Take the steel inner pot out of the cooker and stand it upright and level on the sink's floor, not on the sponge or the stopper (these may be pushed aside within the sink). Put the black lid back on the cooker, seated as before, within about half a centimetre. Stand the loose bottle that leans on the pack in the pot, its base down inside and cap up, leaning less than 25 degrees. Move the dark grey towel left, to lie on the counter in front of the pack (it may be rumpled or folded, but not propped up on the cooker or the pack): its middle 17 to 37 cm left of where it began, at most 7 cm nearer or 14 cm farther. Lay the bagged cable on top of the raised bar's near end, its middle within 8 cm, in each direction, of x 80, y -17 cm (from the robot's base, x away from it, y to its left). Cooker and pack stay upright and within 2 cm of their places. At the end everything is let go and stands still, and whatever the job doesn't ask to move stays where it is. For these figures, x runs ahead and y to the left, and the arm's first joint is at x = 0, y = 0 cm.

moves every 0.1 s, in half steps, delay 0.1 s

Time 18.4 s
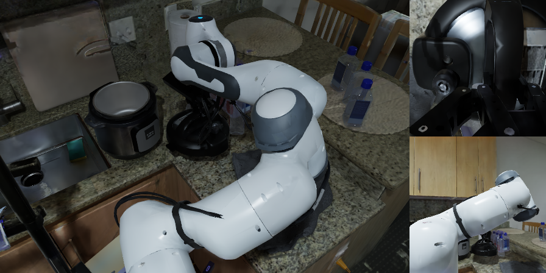C545 R495696469498600496431501573029e541613360

R499540506509500496490
R499530508509500496490
R498524510509498496490
R498518510509498496490
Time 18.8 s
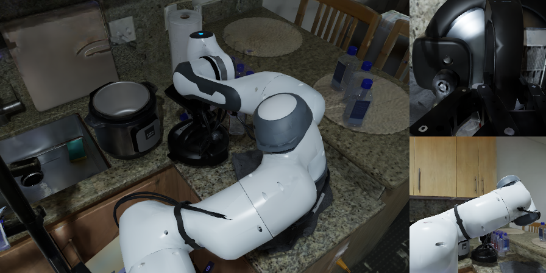C545 R495708468498600496432502573029e542618362

R498502510509498496490
R500496510509500496490
R500492510509500496490
R500490512511500496490
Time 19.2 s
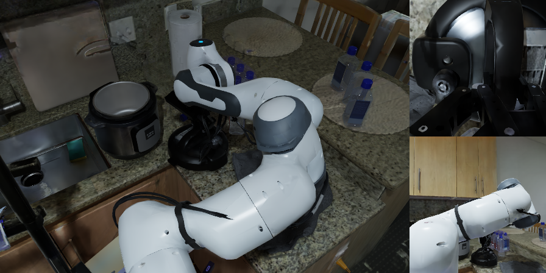C545 R495713468498600496431502573029e542620362

R500492512511500496490
R500494510509500496490
R499492506507498495490
R499496506507498495490
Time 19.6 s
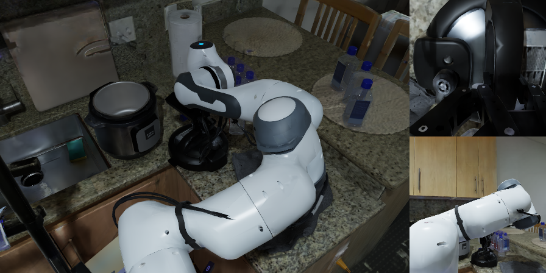C545 R495714469498600497432501573029e542620363

R499500506507498495490
R501500506507498495490
R501498506507498495490
R501498506507498495490
R501498504507498495490
R501498504507498495490
R501498504507498495490
R501498504507500497490
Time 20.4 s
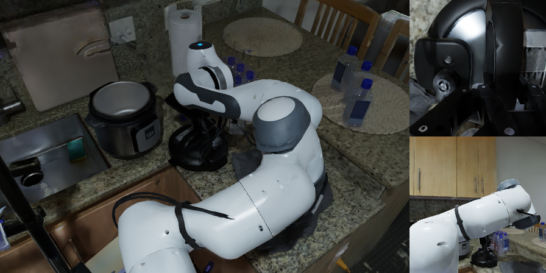C545 R495715469499600497431501573029e542620363

hold
hold
hold
hold
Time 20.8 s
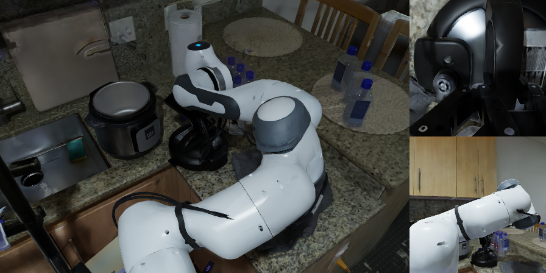C545 R495715469500600499431501573029e542620363

R500500500502500500526
R500500500500500500526
R500500500500500500526
R501500496498500500519
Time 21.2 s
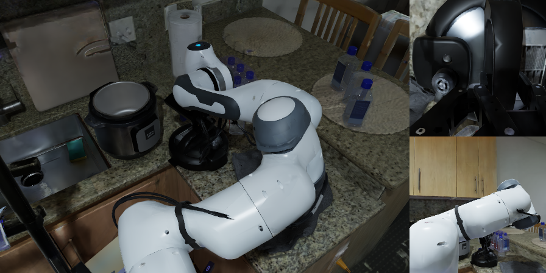C545 R495715470500600499431500573040e542620363

R501484496498500500511
R501468496
R499426496
R499386494
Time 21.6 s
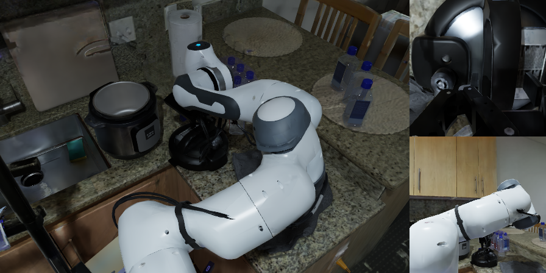C545 R494714471500600500431500572055e542620363

R492350486
R487332481492500499500
R478330478491500496500
R470336476491498494500
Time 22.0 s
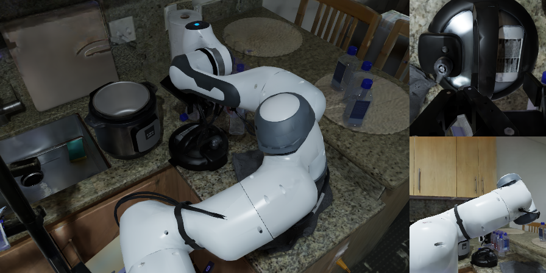C545 R492695472498600502432497573055e541614361

R452360475489498494500
R438380474487498492500
R423412474485500491496
R413434476484500489500
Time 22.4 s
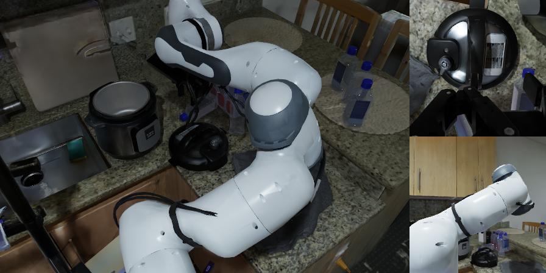C545 R482675470501600501431500572054e535605361

R421452477483500491500
R421464477483500491500
R421472477483502491500
R419478477482502489500
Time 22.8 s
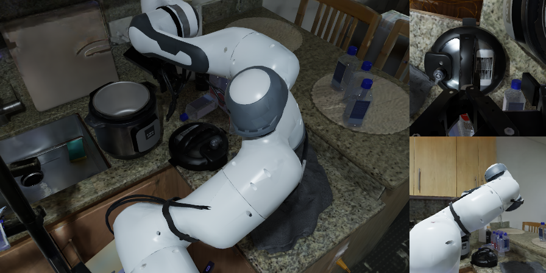C545 R470671468505600498430505571051e528602366

R442482481483502491500
R440484481483502491492
R438484481483502491492
R429486479483500491495
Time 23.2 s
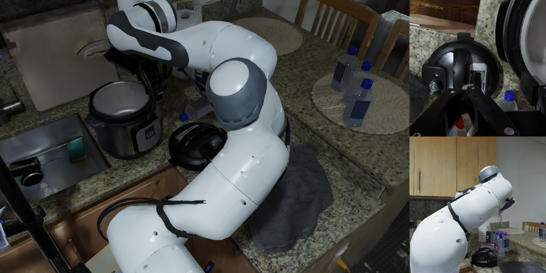C545 R458671467509599494430510571046e520602372

R429502479484500489500
R433518480484500489500
R457534482485502491500
R479542484487502496500
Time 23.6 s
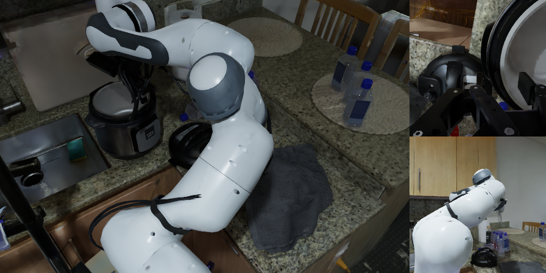C545 R446674465513599490431516570044e512602377

R496540487490502498500
R503524492492502501500
R499522494493502503500
R495524493493500503500
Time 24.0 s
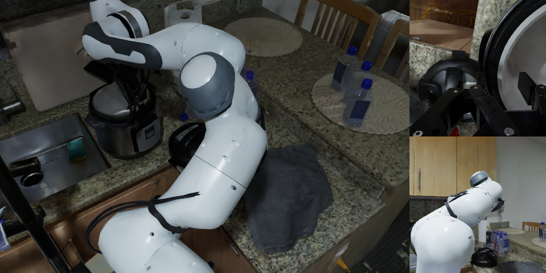C545 R445681465516598488432520571044e509604380

R494526491493500503500
R492526490495498503500
R492524490
R493520493
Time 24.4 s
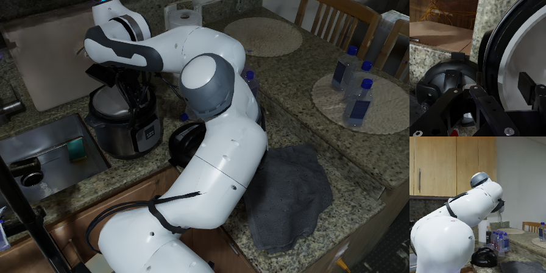C545 R445684464515598487432520570044e509605380

R495518493
R497520495
R497518495
R497512493
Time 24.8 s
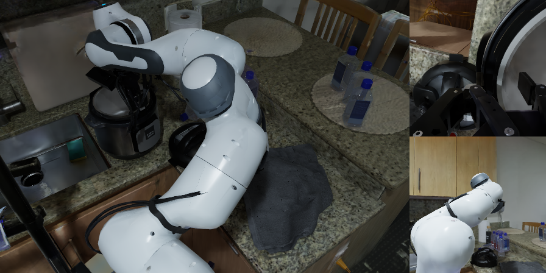C545 R445686464515598487432520570044e510606380

R495508493
R495504493
R497502495
R497502495
R497502495
R497500495
R497500495
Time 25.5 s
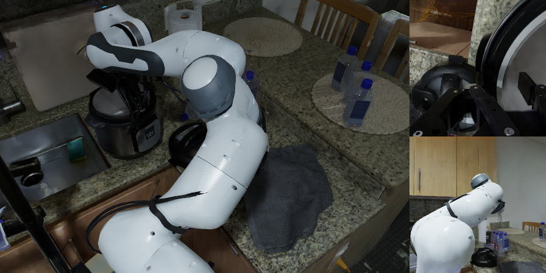C545 R444688464515598486432520570044e510606381

R499498496
R498496498
R500496498
R500496498
R500496498
R500496498
R500496498
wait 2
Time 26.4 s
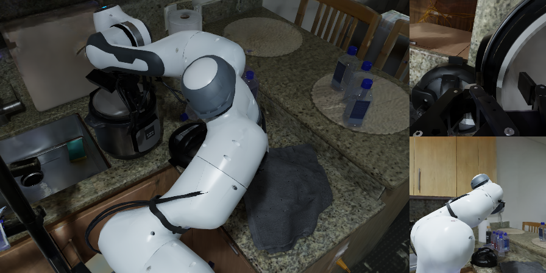C545 R444688464515598486431520570044e510606381

hold
hold
R500500500498502502460
R500500500498502502460
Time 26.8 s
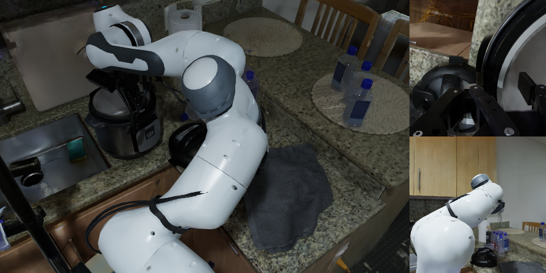C545 R444688464515598486431521570042e510606381

R498500500498502502460
R496500497500500502468
R496500497500500500477
R496500499500500500485
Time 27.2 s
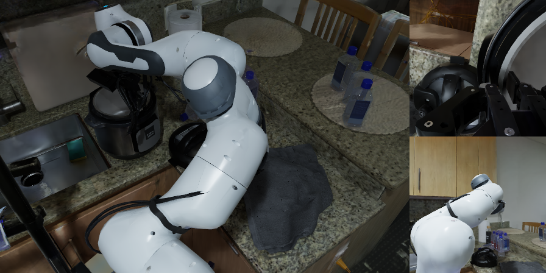C545 R445687464515598485432521570014e510607381

R496502499500500500485
R496500499500500500485
R496502499
R496502499
R496502499
R496502499
R496494501504500503490
R496486501505500505490
R494464501510500510490
R494444501517500517490
R493412503524500525490
R495390505530500528486
